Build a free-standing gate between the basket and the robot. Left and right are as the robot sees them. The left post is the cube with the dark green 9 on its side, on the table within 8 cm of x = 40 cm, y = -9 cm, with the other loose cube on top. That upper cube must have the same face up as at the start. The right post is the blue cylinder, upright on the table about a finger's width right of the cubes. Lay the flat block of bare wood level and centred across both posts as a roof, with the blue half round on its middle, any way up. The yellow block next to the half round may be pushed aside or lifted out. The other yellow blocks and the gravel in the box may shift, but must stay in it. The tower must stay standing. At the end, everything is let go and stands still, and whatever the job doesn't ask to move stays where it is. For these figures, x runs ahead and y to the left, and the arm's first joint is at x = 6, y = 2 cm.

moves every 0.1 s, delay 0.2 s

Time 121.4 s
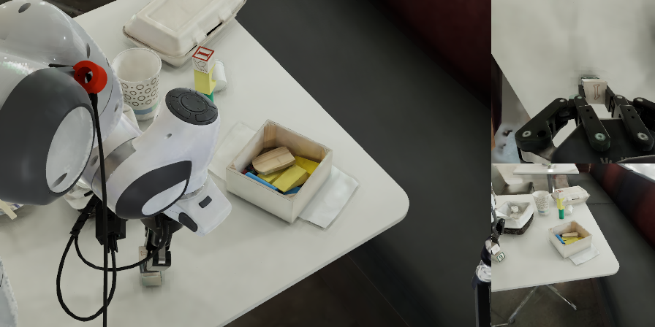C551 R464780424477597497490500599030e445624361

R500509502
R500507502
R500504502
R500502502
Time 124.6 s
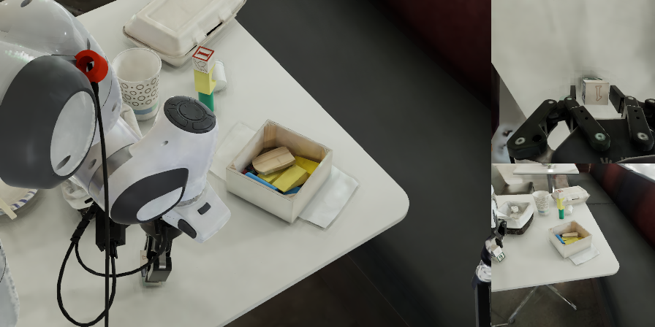C551 R464783424478598497490500599051e445625363

R517452514500495501512
R523458521500490503500
R527472523499487503500
R532485525497484502500
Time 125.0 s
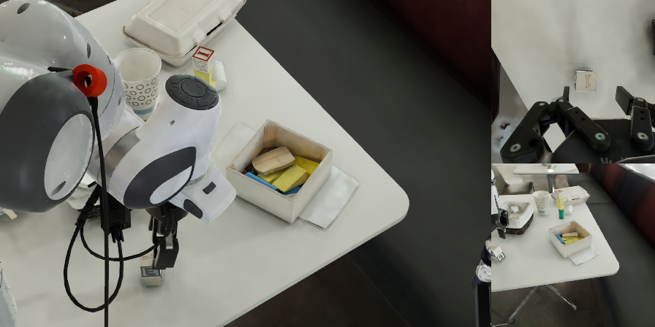C551 R468772429479598499484498599067e445623359

R534494527496482501500
R537500529495481501500
R530505521494485500500
R531506522494485500500
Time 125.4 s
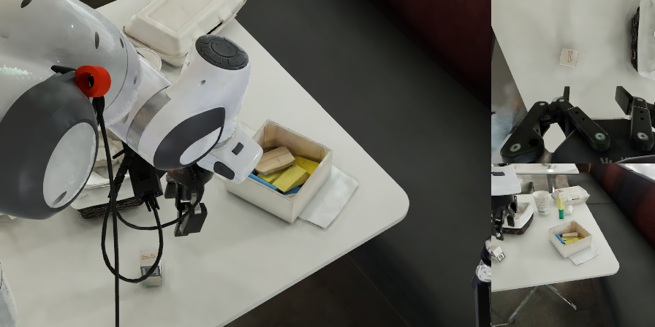C551 R477765438478598498469495595067e447624361

R532505524494484500500
R536502528494482501500
R529502522495486501500
R530502523495486501500
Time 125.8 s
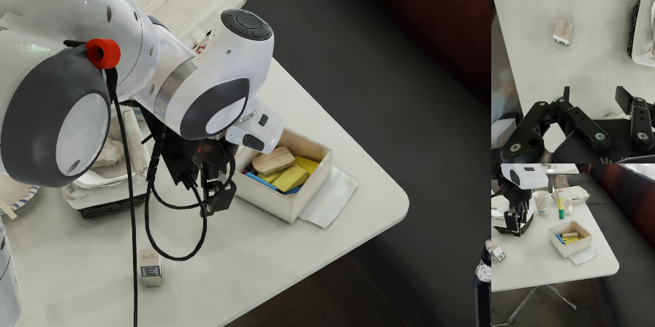C551 R485765446479598493456497590067e448628370

R531502525495484501500
R534501529495482501500
R527502523495486500500
R528503524495485500500
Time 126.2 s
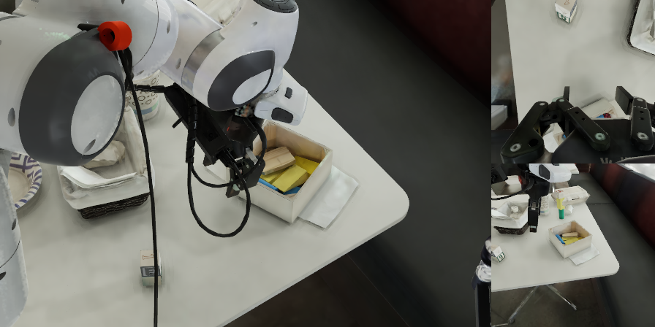C551 R494763454480597490444497583067e450632378

R527504524494485500500
R527503524494484500500
R526503522495486500500
R518505515495490500500
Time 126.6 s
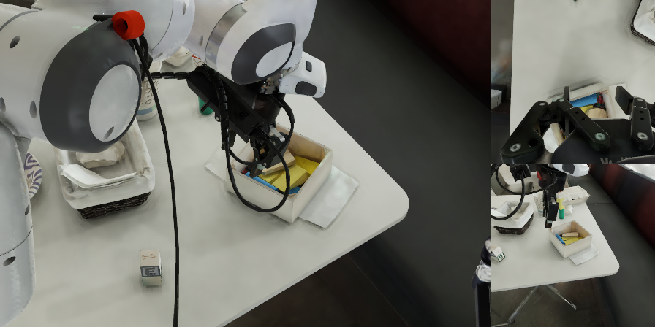C551 R501762461482597487433498574067e453637385

R513511509495492501500
R509515505495493501500
R507517503495494500500
R506517502496495500500
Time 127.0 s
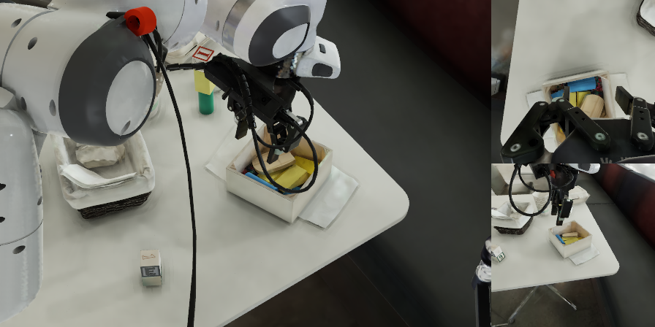C551 R506763466483597485428498569067e455642390

R505516501496495500500
R504514502496495500500
R505513502496495500500
R505513502497496500500
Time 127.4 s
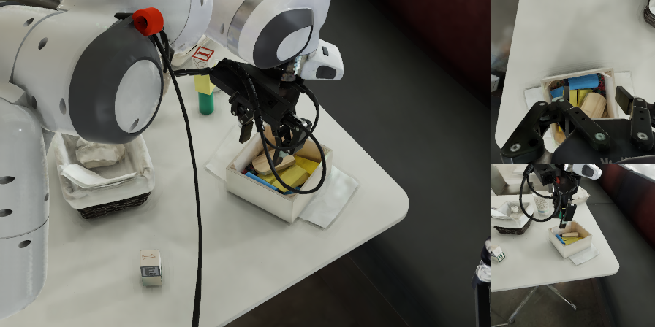C551 R507767467483597483426498567067e456644393

R504511501497496500500
R503509499497497500500
R501507499497498500500
R500505499497498500500
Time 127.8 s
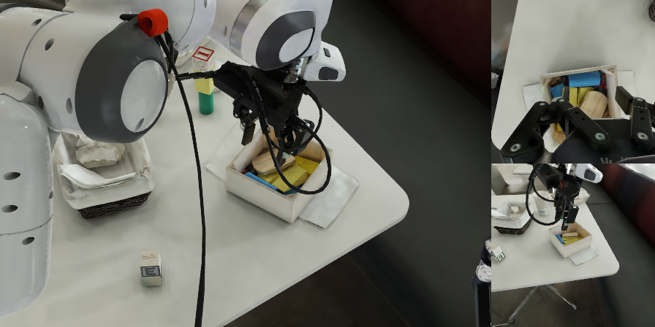C551 R509769468483597483424499565067e457646394

R500505499497498500500
R500505498497498500500
R500505498497498500500
R500503498
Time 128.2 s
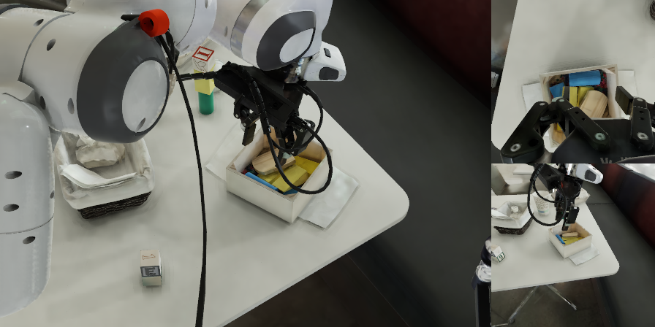C551 R509769468484597482424499565067e457647395

hold
hold
hold
hold
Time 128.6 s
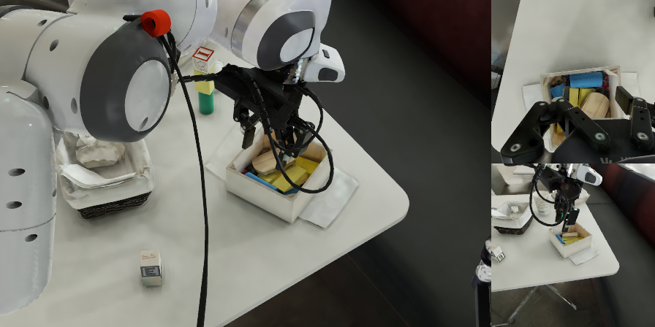C551 R509771468484597480423500564067e457648396

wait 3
R498513497
R498523495500499500500
R498528494
R499530495
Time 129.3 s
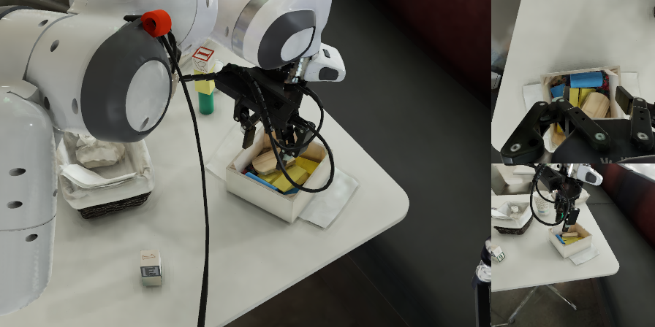C551 R509771468484596479423500563067e457649396

R500528497
R499524499
R499520500
R499517501503500499500
